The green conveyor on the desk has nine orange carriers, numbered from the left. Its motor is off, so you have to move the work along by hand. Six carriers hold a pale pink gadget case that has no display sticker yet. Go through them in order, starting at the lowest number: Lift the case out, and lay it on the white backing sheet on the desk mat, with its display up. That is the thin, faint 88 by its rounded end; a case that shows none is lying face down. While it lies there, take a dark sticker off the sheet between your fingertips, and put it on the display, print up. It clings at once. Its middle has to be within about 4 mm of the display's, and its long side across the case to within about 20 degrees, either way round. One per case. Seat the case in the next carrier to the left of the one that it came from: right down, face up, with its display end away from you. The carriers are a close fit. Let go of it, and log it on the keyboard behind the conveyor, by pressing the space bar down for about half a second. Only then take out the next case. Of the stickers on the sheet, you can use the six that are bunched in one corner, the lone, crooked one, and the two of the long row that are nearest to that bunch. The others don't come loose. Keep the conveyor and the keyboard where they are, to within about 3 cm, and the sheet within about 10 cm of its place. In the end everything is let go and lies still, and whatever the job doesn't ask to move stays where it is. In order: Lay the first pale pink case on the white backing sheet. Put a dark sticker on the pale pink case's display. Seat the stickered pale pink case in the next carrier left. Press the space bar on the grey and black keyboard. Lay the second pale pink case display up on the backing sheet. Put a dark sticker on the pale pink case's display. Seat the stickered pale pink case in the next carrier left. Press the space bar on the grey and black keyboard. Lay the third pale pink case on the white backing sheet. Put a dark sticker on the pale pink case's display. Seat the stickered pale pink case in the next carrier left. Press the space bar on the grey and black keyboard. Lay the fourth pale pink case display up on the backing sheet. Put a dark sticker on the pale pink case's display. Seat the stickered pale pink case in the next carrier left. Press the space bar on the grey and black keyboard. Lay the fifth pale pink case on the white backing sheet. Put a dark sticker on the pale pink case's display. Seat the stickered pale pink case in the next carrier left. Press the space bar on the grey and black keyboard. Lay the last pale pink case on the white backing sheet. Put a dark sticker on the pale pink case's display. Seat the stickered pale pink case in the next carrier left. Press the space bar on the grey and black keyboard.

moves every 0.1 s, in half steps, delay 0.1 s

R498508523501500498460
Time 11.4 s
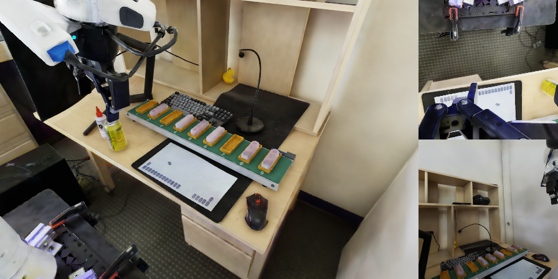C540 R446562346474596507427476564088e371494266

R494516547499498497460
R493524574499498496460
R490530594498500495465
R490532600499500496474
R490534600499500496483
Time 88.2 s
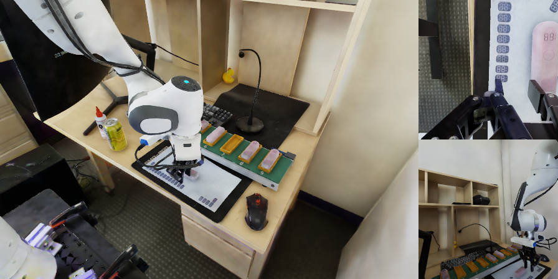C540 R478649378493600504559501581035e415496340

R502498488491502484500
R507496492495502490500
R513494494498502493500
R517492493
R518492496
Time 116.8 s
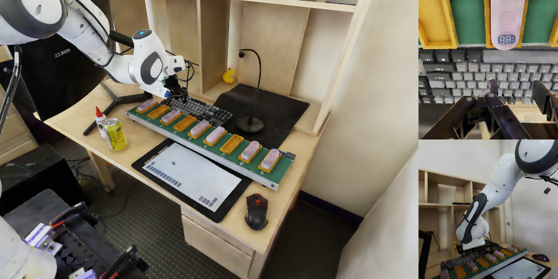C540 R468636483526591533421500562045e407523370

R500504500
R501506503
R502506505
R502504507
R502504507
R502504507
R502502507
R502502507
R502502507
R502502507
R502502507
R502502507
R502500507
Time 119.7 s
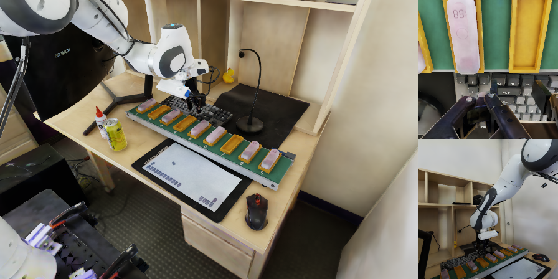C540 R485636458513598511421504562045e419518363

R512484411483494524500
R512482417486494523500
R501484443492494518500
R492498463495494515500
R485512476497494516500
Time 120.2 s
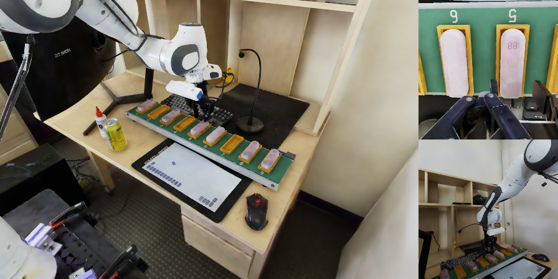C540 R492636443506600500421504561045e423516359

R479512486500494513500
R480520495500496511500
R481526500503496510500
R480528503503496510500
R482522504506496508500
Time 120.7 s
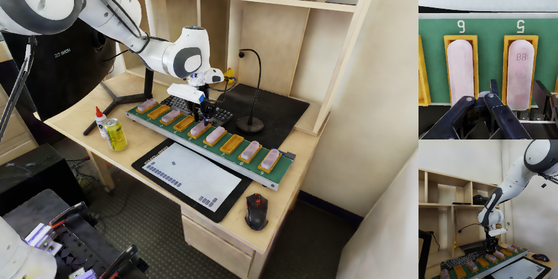C540 R491639440503600497420504560045e424517359

R485518507506496508500
R488516511506496506500
R490514511506496506500
R489518513508496507500
R491520514509496505500
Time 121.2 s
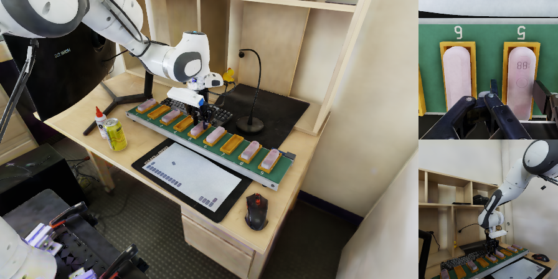C540 R491642440502600496420504560045e424518360

R491518514509496505500
R493514514509496505500
R491508514509498505500
R493504514509498505500
R493502514509498505500
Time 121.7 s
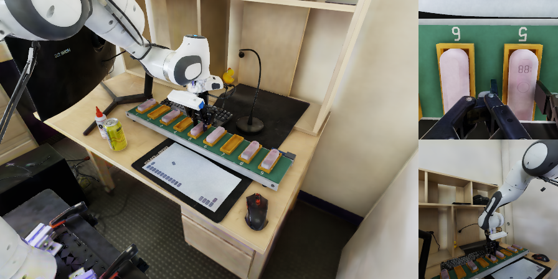C540 R490644439502600496420504560045e425519361

R493500514507496505500
R493502513505496504500
R495502507
R496502505
hold
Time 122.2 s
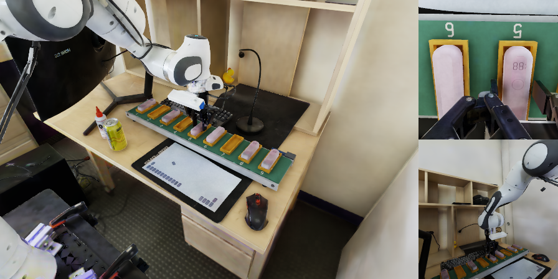C540 R490644441500600500419500558045e425519361

hold
hold
hold
R501498498500502500460
R501500498500502500460
R501500498500500500460
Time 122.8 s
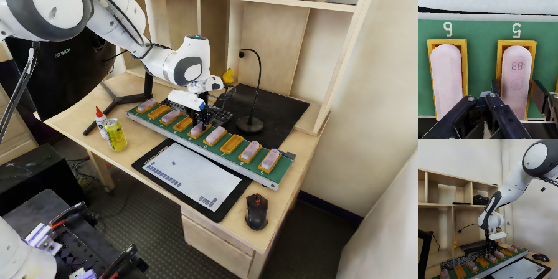C540 R489645442500600500419500558033e425519361

R501500498500500500467
R501500498500500500470
R501500498500500500470
R501500498500500500470
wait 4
R498484499500502500490
R499470497
R493448491500518500490
R487428483500532500490
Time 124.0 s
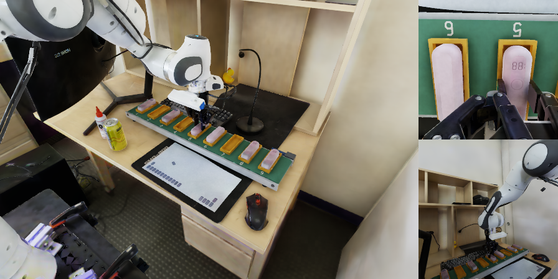C540 R490643442500600500420500560030e425518360

R489428460498544499490
R486438438497550501490
R488460413495554502490
R491478397494556504490
R495490392497556503490
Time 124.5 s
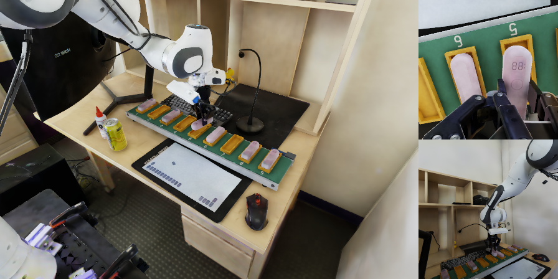C540 R493635435501600501440500580030e423512356

R498496391497556501490
R498496396497556501490
R498496397500556500490
R498494402500558500490
R498494402500558500490
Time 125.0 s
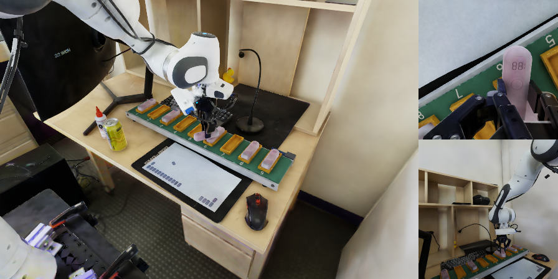C540 R497637417500600500470500595030e422507351

R496494403500558500490
R496494403500556500490
R494500407500556500490
R494504409500556500490
R494512413502556501490
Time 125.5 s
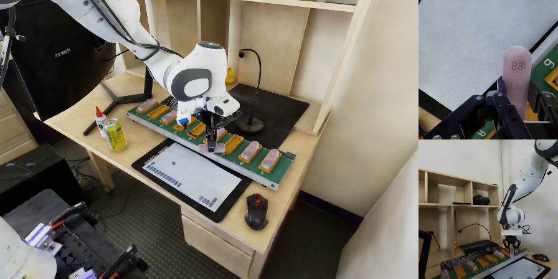C540 R502639401500600499504501600030e422504347

R494516415502556501490
R493524417502558501490
R495528418500558500490
R495532424500554500490
R496530433500548500490
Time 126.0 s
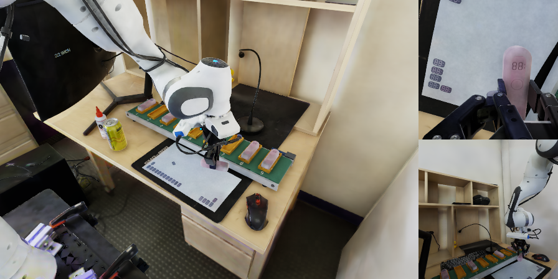C540 R504645386500600500537500593030e423504346

R496528444500542500490
R497526454500534500490
R497524465500528500490
R495520471500522500490
R494514481499516502490
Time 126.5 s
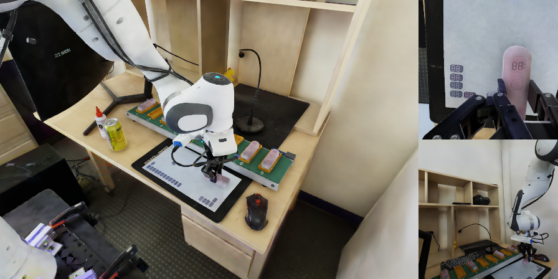C540 R505650378500600500554500584030e425505346

R492514487499512502490
R492514493500510500490
R491514495500508500490
R491516497500506500490
R490518499
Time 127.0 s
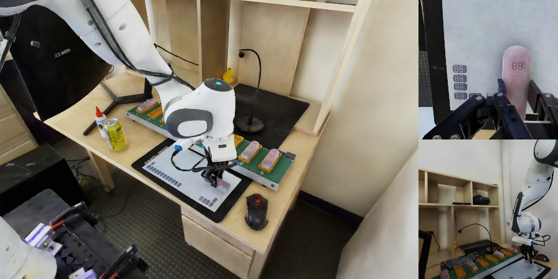C540 R505653376500600500558500582030e426506347

R492516499
R492512499
R494506500
R494504500
R493502502
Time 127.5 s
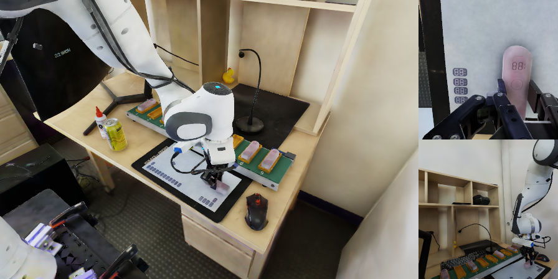C540 R505655376500600500558500581030e427507348

R493502502
R493502502
R494502500
R494502500
R496500501500502500514
R500500500500502500507
R500498500500502500507
hold
R501480498
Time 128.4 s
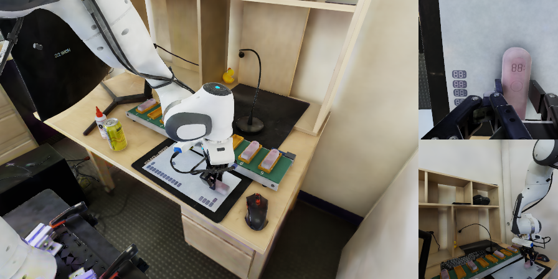C540 R504655376500600500559500581036e427507347

R501466496
R501446496
R501428496
R496436494497470501500
R488452492497442503500
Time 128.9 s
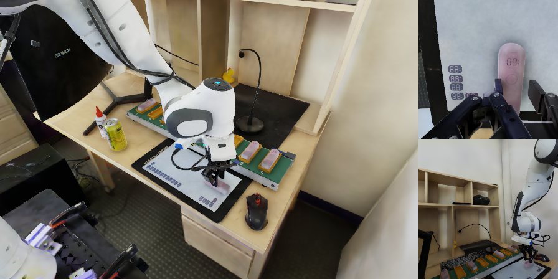C540 R507649378502600502558497581036e426505346

R482470485494406504500
R481482483494380504500
R485484482494364504500
R489484483496356505500
R493482485497354503500
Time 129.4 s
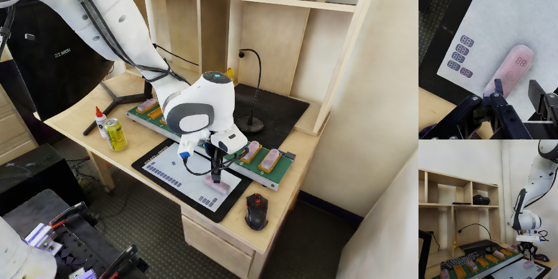C540 R505648378501600501492499600036e427503341

R493480485497352501500
R495480485497352501500
R495480485497352501500
R495482485498352499500
R495484485496352499500
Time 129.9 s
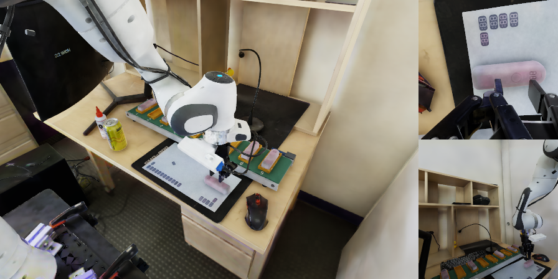C540 R505648378500600502416499554036e431502336

R495484483496352499500
R495484483496352499500
R496484482496366499500
R498484482496380499500
R481486468496406499500
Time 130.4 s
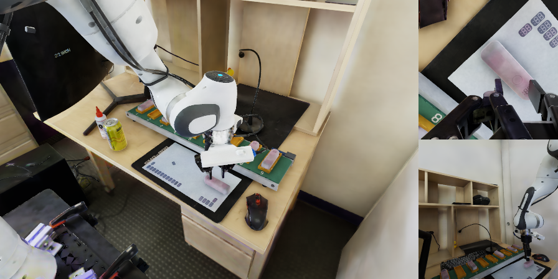C540 R505647378499600502404500471036e434501331

R466488456496424499500
R451490445496434499500
R443490438497436497500
R440494436497438497500
R440496436498440495500
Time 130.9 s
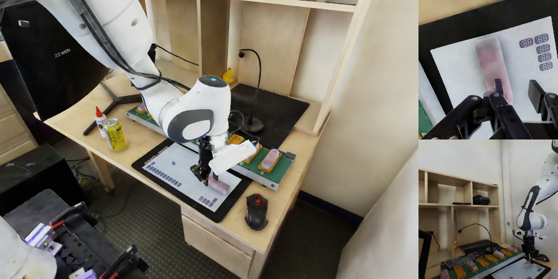C540 R498649373498600501424500435036e433499327

R456494451497456497500
R471504462497470497500
R486514474497480497500
R495520479497484497500
R498524482497488497500
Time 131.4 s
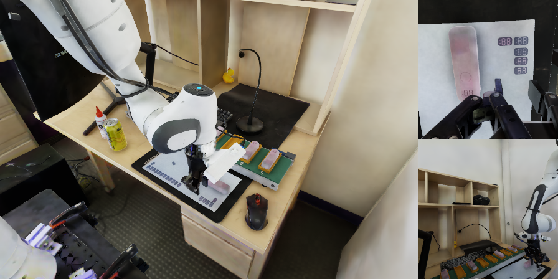C540 R492651368499600501436500423036e432498325

R502526484496490499500
R503526486496492499500
R507524487496492499500
R508520488497492497500
R510514489497492497500
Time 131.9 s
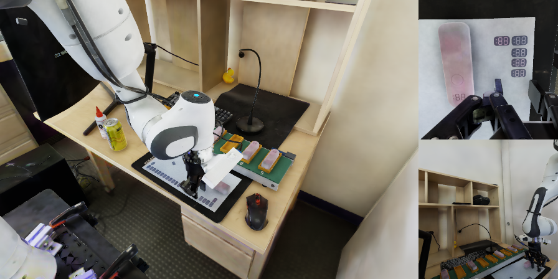C540 R491656367498600501437500422036e434499326

R512508489497492497500
R512504489496494499500
R513500488496494499500
R512500489496494499500
R512500489496494499500
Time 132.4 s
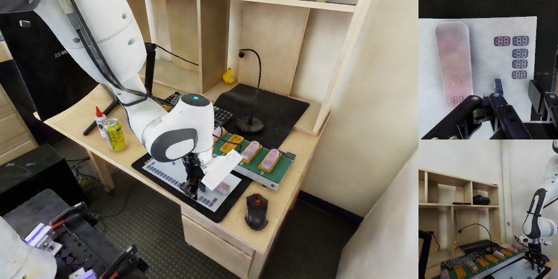C540 R491657367499600501437500422036e435500327

R512504489496494499500
R509506493
R506510496
R503510497
R503508499
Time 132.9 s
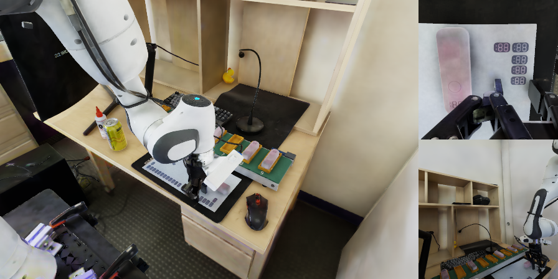C540 R492657366499600500439499421036e435500327

R503506499
R503504499
R503504499
R503504499
R503504499
R502504501
R500504500
R500504500
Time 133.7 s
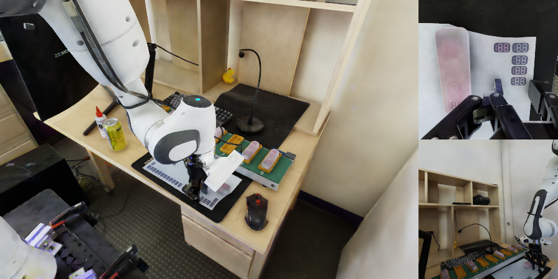C540 R492657366499600499439499420036e436501327

R498504499
R498504499500500500463
R498504499500500500463
R498504499500500500466
R494506498500500500476
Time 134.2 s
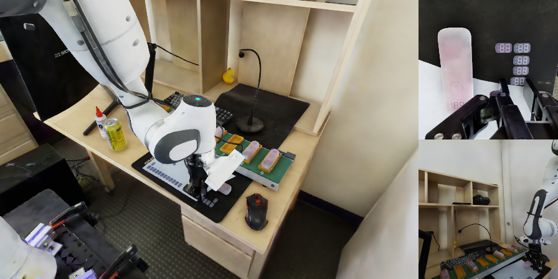C540 R493657366500600500440500420016e436501327

R494506498499500502484
R494506498499500502484
R494506498499500502484
R494506498
R494506498
R494506498
R494506498
R492486497
R491466497
R492440497
R492416499
R498416516
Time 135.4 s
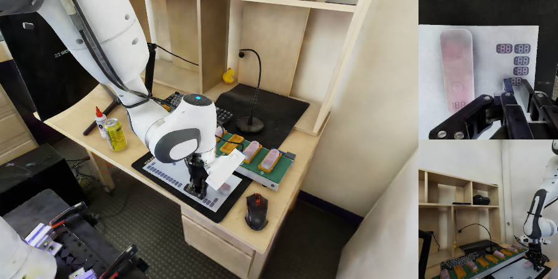C540 R493655366500600499440499420016e435500327

R505426534
R507448551
R505466557501502503490
R504478556
R502486549501504504490
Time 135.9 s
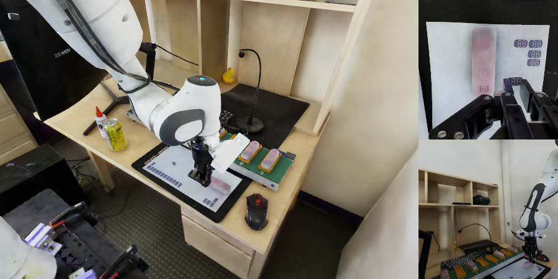C540 R497647373502600500441501419016e432498326

R503492541501506504490
R501494534501506504490
R500494530501506504490
R497492527499506504490
R495492526499506504490
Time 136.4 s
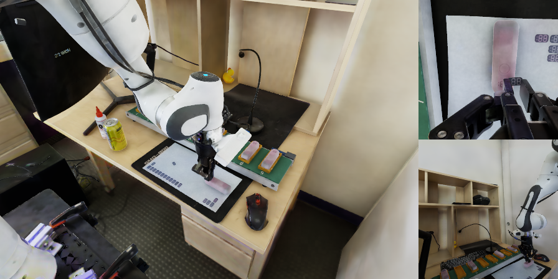C540 R499648379502600500441501419016e433500329

R496494524499506504490
R497496522499506504490
R494494517499506504490
R493490513499504504490
R493486508499504504490
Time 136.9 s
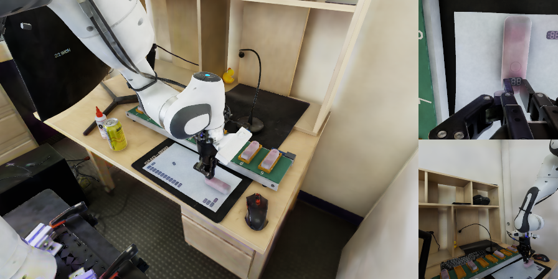C540 R500650381502600500441501419016e435501330

R491484507499504504490
R490484505499504504490
R490484505499504504490
R490484505
R492486504
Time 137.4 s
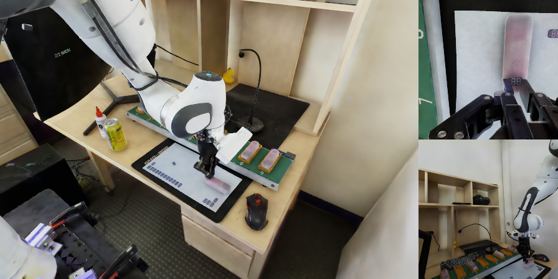C540 R500649382500600500440500420016e435501331

R494488500
R497490497
R498494495
R498496495
R495500496
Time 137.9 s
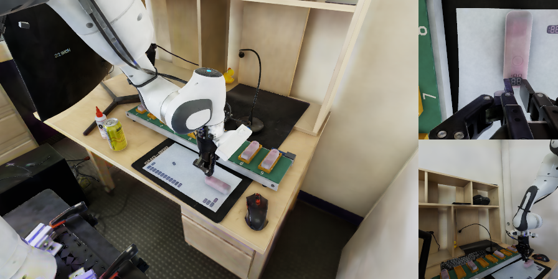C540 R499648383500600500440500420016e434501330

R495502496
R494502498
R496502499
hold
hold
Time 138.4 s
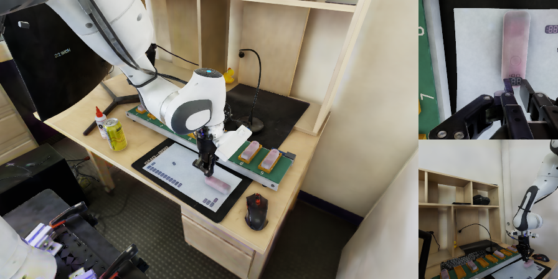C540 R499648382500600499440499420016e434501330

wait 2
R500506500
R500512500
R500516500
R502516501
R506514502
R507512505
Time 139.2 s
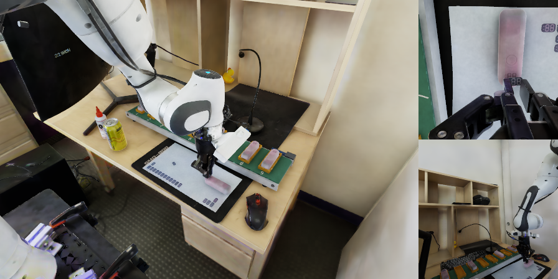C540 R498648381499600499440498420016e434501330

R509512505
R509512505
R509510505
R507512505
R505510504
R504508501
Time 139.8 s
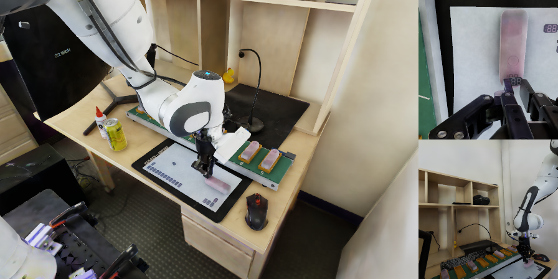C540 R498649382500600500440500420016e435501330

R504504501
R504500501
R504498501
R504500501
R504504501
R504506501
R504510501
R504508501
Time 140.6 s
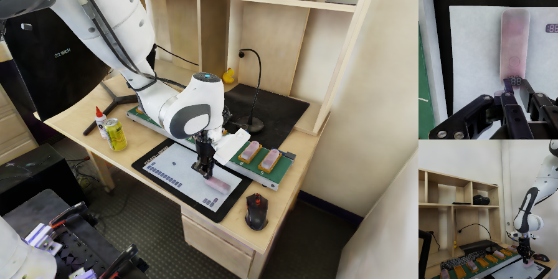C540 R498650382500600500440500420016e435502330

R504506501
R504504501
R504504501
R504504501
R504504501
R504504501
R502504501
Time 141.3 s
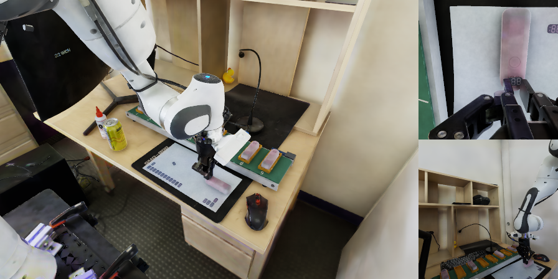C540 R499651382500600500439500420016e436502331

hold
R499504497
R499504497
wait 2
R499500497500500500530
R499496497500500500530
R499494497500500500530
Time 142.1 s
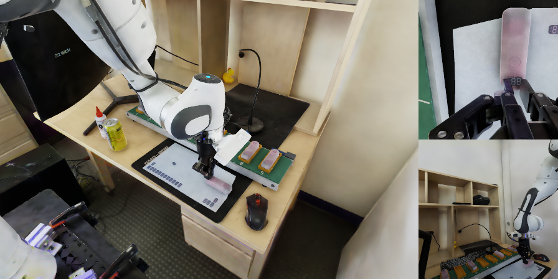C540 R499651382500600500439500420024e436502331

R500488500500500500521
R515486493500500500512
R531484483
R527486482
R531490479
